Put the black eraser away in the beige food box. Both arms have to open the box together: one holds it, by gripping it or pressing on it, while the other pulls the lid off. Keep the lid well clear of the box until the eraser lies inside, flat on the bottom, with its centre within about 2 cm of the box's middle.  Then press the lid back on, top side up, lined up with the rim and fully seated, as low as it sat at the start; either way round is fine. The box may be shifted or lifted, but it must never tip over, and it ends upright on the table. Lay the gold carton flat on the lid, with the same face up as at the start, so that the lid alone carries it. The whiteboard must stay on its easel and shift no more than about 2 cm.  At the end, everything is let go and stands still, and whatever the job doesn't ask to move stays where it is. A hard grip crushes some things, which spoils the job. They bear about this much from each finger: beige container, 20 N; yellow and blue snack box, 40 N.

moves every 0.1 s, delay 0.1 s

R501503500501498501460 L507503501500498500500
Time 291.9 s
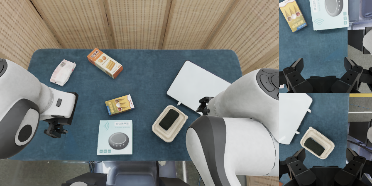C568 R558642273501600499498499400085e552557156 L435646278501600496493496400085e427557163

R503505500503497502460 L513505501500497500500
R505511501506494505460 L527511503500493500500
R507517500509491507460 L540516504500490500500
R507519497509490508469 L544520504500489500500
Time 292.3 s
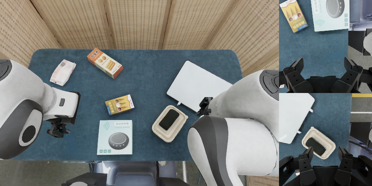C568 R560643275499600502502502400041e553557155 L440646278500600497497497400085e427556164

R505520495510489509482 L547524505499488500500
R503519495511489510495 L547526505499488499500
R501519495512489511500 L548527506498487499500
R498514495509491509500 L535522505498490499500
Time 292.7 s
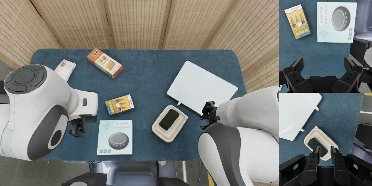C568 R564649275491599511512512401022e556558153 L453651279500600499507499400085e429555167

R498514495509491509500 L536522505498490499500
R498514497510490509500 L539521506498489499500
R500517498512489510500 L546522506498487498500
R498514497509492508500 L538518505498490499500
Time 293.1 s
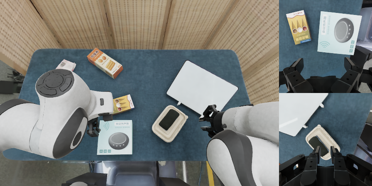C568 R566653275484597518520521404022e559559150 L463656280500600499517499401085e431553172

R498514496509492509500 L540518506498490499500
R497514497510491509500 L542519507498489498500
R499515499512489510500 L547521508498488498500
R497512498510492509500 L538518506498491498500
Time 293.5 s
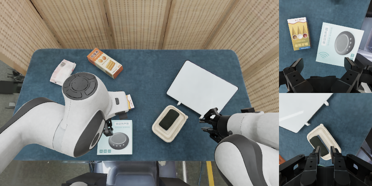C568 R568658275475594523526530408022e563560149 L473660281500600500526500403085e433551178

R497513498510492509500 L541520506497490499500
R497513499510491509500 L543521507497489498500
R499515500511489510500 L549522507498487498500
R497512500509492508500 L539519506497490498500
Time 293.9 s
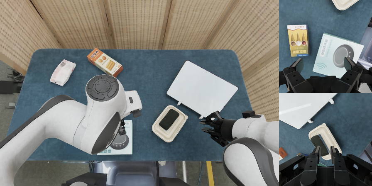C568 R569662275466590529531539414022e568561149 L484664282500600501535501406085e436550185

R499513500509492508500 L541520505497490499500
R499515501510491508500 L542521507497489499500
R501517501511489509500 L547522508498488499500
R500515501508492508500 L536519507498491500500
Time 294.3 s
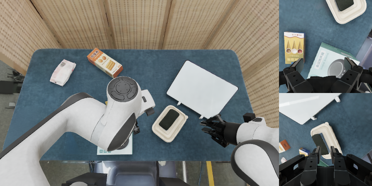C568 R571665275457584533536550421022e575563149 L495668283501600500544499410085e439550193

R501516501508492508500 L537521508498491500500
R503517502508492507500 L538522510499490500500
R505519503509490508500 L544524510499488500500
R506515503507493506500 L536520508499491500500
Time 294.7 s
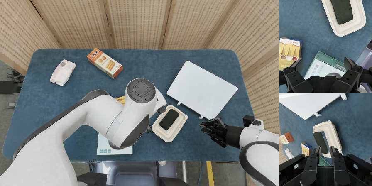C568 R571669274447577537538560429022e582565150 L506672284501600501552500415085e441550203

R508516504507492506500 L538521508498491500500
R509517504507491505500e523499522 L540522509498490500500
R509519504508490506500e527501525 L546523509499488500500
R507516503506492505500 L539520506498491500500
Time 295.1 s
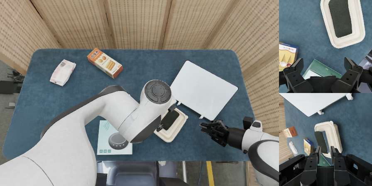C568 R573673275440569539539568438022e590568152 L515676285500600501560501420085e444552213

R508516502506491505500 L541522505498491499500
R508516501506490506500 L543523506498490500500
R508518501508489508500 L547525508499488500500
R507514501506492507500 L538521507499491500500
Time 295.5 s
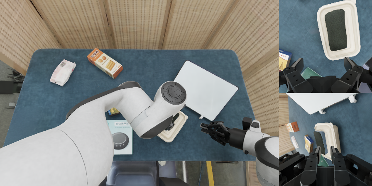C568 R576678275433563538540575447022e597570157 L527680286500600501567501426085e447555223

R507514502508491508500 L538526507498491500500
R507514503510489509500 L537530508498491500500
R506512504510489509500 L532528508499491500500
R507514505513488512500 L526537507499494500500
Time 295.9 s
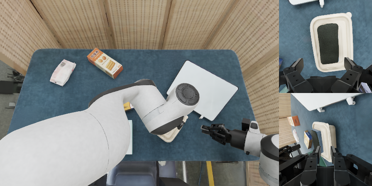C568 R579684274426557535541580456022e606575161 L537685287501600500573500432085e452560231

R508516506515486513500 L518544506499496500500
R510520506517484515500 L511539506499497501500
R511522506518483516500 L507531505
R507516507514488513500 L505519505
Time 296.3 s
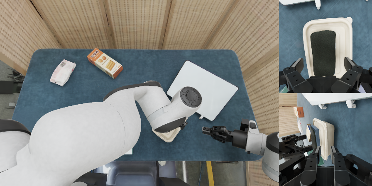C568 R582690273416545530537589473022e616584165 L540694287500600499575499433085e456565237

R506515508513489512500 L505510505
R505514507512490511500 L504505504
R506514504511489510500 L504505503
R505512504509492507500 L503505503
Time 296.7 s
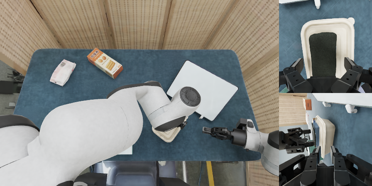C568 R584695275409532525530594486022e625596167 L540695288500600499575499434085e457566239

R501511504506495505500 L502506502
R497510504505496503500 L502506502
R495510502504496502500 L502505502
R494510501503497502500 L502504502
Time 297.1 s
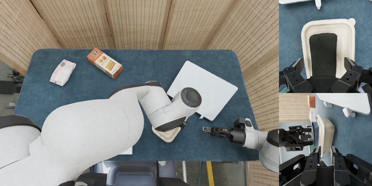C568 R584697276407528524527596491022e628603169 L541696288499600500575500434085e457566239

R495511501503497502500 L502502501
R495512501503497502500
R496510501503497502500
R497507502502498501500
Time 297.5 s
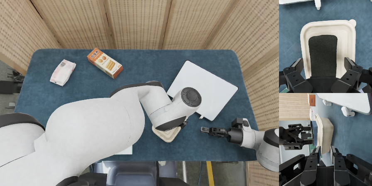C568 R583699276406527522526596492022e629605170 L541697288500600499576500434085e458567240

R498505502
R499504501
R500504501
R500504501
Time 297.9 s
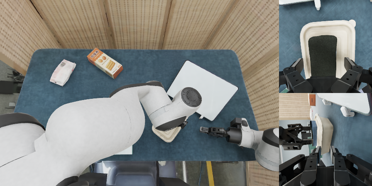C568 R583700276406527522526596493022e629606170 L541697288500600499576500434085e458567240

R500503501
R499502501
hold
hold
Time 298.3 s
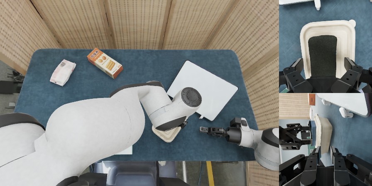C568 R582701276406526522526596494022e630607170 L541697288500600499576500434085e458567240

hold
hold
hold
hold
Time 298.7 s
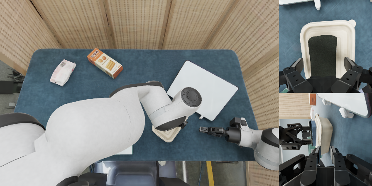C568 R582701276406526522525597494022e630608170 L541697288500600499576500434085e458567240

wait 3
L499499500501500500460
L499499500501500500460
L499499500500500500460
L498499499500500500473
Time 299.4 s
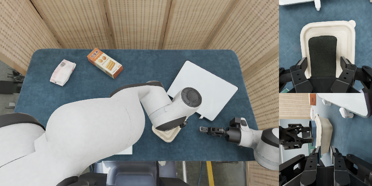C568 R582701276406526522525597494022e630608170 L541697288500600500576500434054e458567240

L498500499500500500488
L498500499500500500492
L498501499500500500493
L498500499500500500493
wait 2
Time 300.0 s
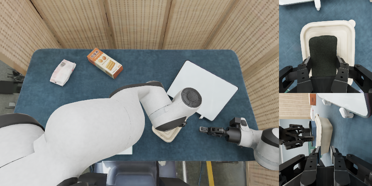C568 R582701276406526522525597494022e630608170 L541697288500600500575500434049e457567240

hold
hold
L500494501
L500487501
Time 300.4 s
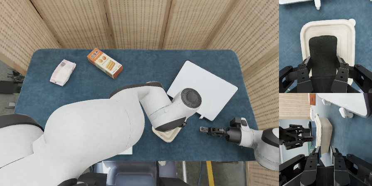C568 R583701276406526521526596494022e630608170 L541697288500600500575500434049e457566239

L494481510500504500490
L488477519499508500490
L479482529498513500490
L474488535497516500490
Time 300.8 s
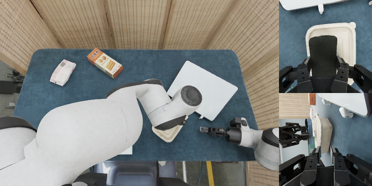C568 R583701276406526521526596494022e630608171 L539692293500600503572502431049e455565239

L474494538497518500490
L483498527496514500490
L486499527496515500490
L487500529496517500490
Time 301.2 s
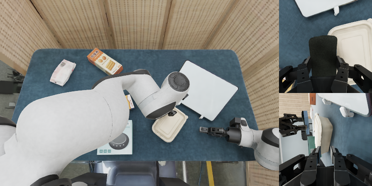C568 R582701276406526521525597494022e630608171 L529690303500600504562503421049e451564240

L485501535496519500490
L490503529496514500490
L489507532496515499490
L489511535495516499490
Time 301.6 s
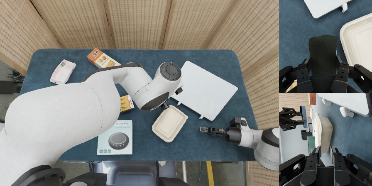C568 R582701276406526521525597494022e630608171 L523688312500600504550504413049e448565242

L488513536495517500490
L490527534496514500490
L494538528496512500490
L500539520496509499490
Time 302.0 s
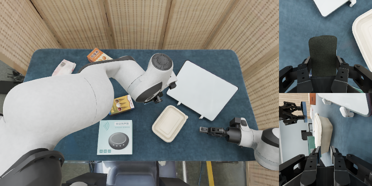C568 R582701276406526521525597494022e630608171 L517691320499600503538503408049e447568246

L506540514497507499490
L509537511498505498490
L509532510499504499490
L509528509499503499490
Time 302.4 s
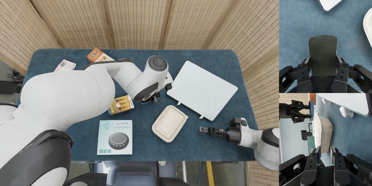C568 R582701276406526521525597494022e630608171 L517701321500600501535501406049e447572251

L508525509499503499490
L508522509
L508519510
L508518510
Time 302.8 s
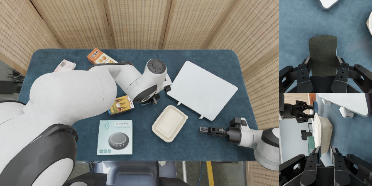C568 R582701276406526521526596494022e630608171 L517705321500600500535500406049e448574253

L508518509
L508519509
L508519509
L508516509
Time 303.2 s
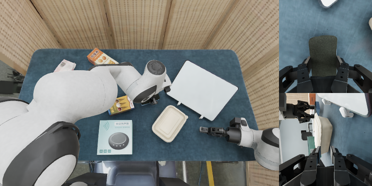C568 R582701276406526521526596494022e630608171 L517707321500600500534500406049e449575254

L508514509
L508511509
L507510509
L507510509
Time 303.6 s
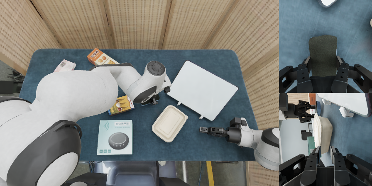C568 R582701276406526521526596494022e630608171 L517708322500600500534500406049e449577255

L506510507
L505508505
L503505503
hold
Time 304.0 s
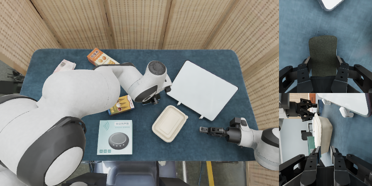C568 R582701276406526521526596494022e630608171 L519711323501600500533500406049e450579257

hold
L498498499
L498498498
L498498498
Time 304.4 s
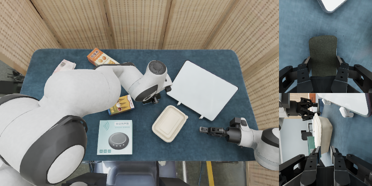C568 R582701276406526521526596494022e630608170 L519711324501600500533500406049e450580257

L498498498
L498498498
L498498498
L498498498
L498498498
L498498499500500501531
L498498499500500501531
L499498499500500501531
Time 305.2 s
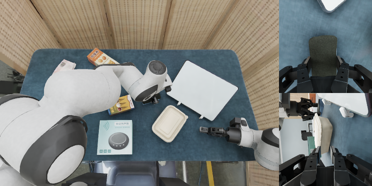C568 R582701276406526521526596494022e630608170 L519711324501600500533500405059e450580257

L499498499500500500521
L500498500500500500508
L500498500
L500498500
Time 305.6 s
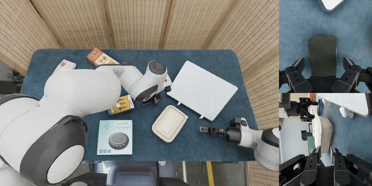C568 R582701276406526522525597494022e630608170 L519711323500600500533500405079e450579257

L500498500
hold
hold
hold
hold
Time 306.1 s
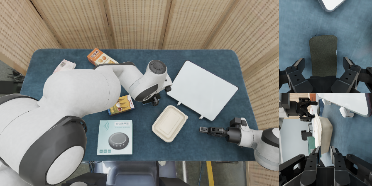C568 R582701276406526522525597494022e630608170 L519711324500600500532500405079e450579257

L500495499
L500490499
L500476498
L501464497500500499500
L503463493499504495500
L503467490498508491500
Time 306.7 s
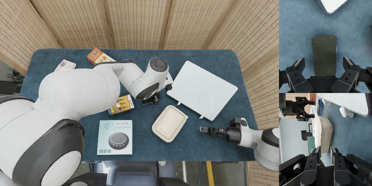C568 R582701276406526522525597494022e630608170 L520703324500600501531501405079e449576255

L502481485497513487474
L500493482496516484474
L502501482496518482474
L503504482496518480489
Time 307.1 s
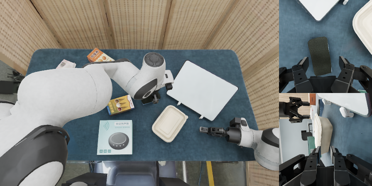C568 R582701276406526522525597494022e630608170 L520698320512599496514494401053e443572252

L506503482497518480500
L509503483497518479500
L512504484497518478500
L514505486496519477500
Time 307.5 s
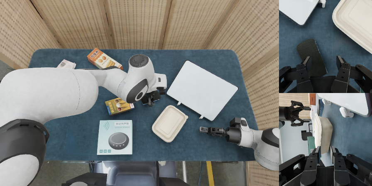C568 R582701276406526522525597494022e630608170 L520697314526596489491491401053e434572254

L515505487496518477500
L516504489495518476500
L517503489495517476500
L517502488494518476500
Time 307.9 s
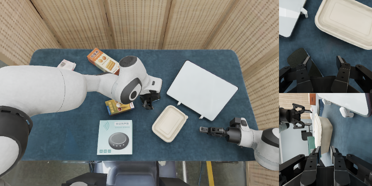C568 R582701276406526522525597494022e630608170 L521698310539590479468491406053e425577258

L516500488494517477500
L516498491494514479500
L516496495495511481500
L516495497495510482500
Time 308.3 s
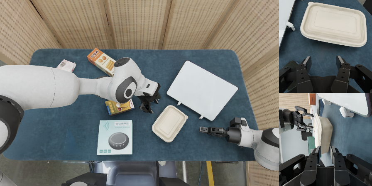C568 R582701276406526522525597494022e630608170 L523700304547582467450494414053e416584263

L515495497495510483500
L514494498495510483500
L513494501496507485500
L511494504496503488500
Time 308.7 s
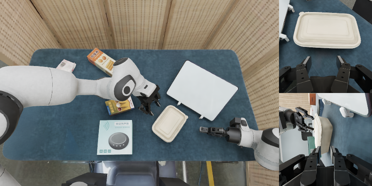C568 R582701276406526522525597494022e630608170 L525700301550576459439498421053e413590266

L510495506497500491500
L508494507497499493500
L507494507498498494500
L507494507498498495500
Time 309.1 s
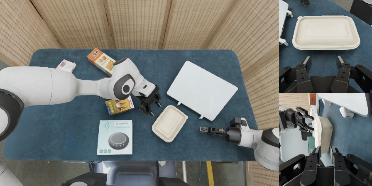C568 R582701276406526522525597494022e630608170 L525700301552574457437499422053e411593267

L507494507498498495500
L506495506498498495500
L504498504498498496500
L502500502498499498500
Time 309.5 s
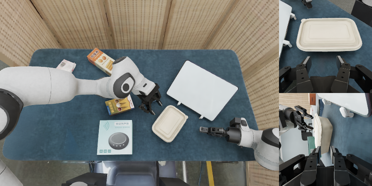C568 R582701276406526522525597494022e630608170 L527698303555571457438500421053e410594268

hold
hold
hold
hold
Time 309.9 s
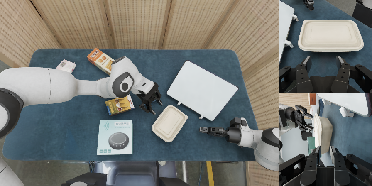C568 R582701276406526522525597494022e630608170 L527699303557570456439500421053e409597269

hold
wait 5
L499505500
L499509500
L501520499
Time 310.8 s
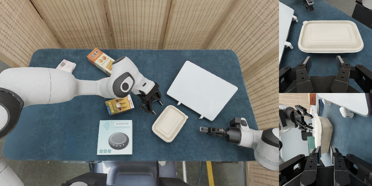C568 R582701276406526522525597494022e630608170 L527699302556570456438500421053e409597269

L503531498
L508533496
L513532495
L520522492502500498500
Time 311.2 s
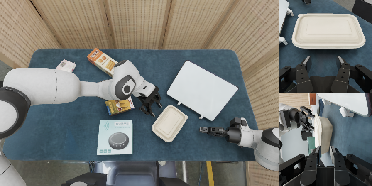C568 R582701276406526522525597494022e630608170 L527706300554572455438498422053e412598270

L525514489501501497500
L527509489501504497500
L527507490501506497500
L527506492501508497500
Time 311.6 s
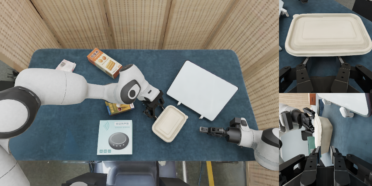C568 R582701276406526522525597494022e630608170 L534708296552572454435498424053e417599272

L526507492500510498500
L518508495500508498500
L516509496500508498500
L514510497500508498500
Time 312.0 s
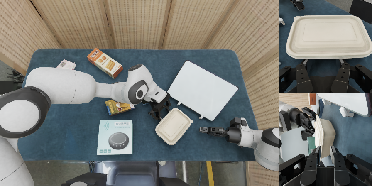C568 R582701276406526522525597494022e630608170 L540707293548572450429499430053e423600273

L513510496499508498500
L511510498499505498500
L510510498500505498500
L509510497500505498500
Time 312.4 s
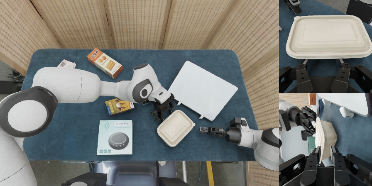C568 R582701276406526522525597494022e630608170 L543707292545571447424499434053e426601273

L509509497500505499500
L510509496500506499500
L510509496500506499500
L508510498500504498500
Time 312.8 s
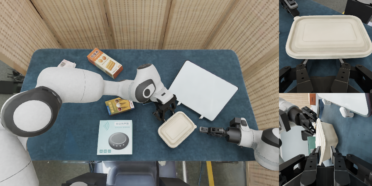C568 R582701276406526522525597494022e630608170 L545707290542572444421499439053e428602274

L506510500
L503511502
L501510502
L501510502
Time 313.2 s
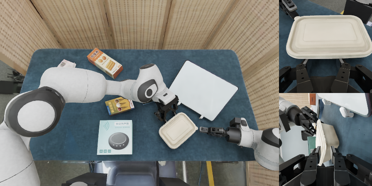C568 R582701276406526522525597494022e630608170 L546708290542572444420499440053e430603274

L502508501
L502505500
L501502500
hold
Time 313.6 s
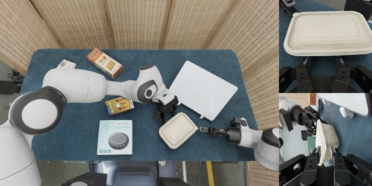C568 R582701276406526522525597494022e630608170 L546711290542571443420500440053e429606275

L500496501
L500495500
L499496500
L498497499
